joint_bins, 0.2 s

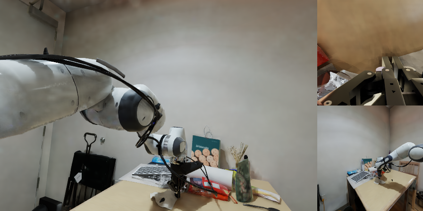R joints -11 65 4 -58 -6 129 -70, 788 -124 14, 8 -3 -100, -90 43 -9, 9. Camera -22 -312 396, 93 36 9, 36 -93 5

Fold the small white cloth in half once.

128 122 128 122 128 128 128 1
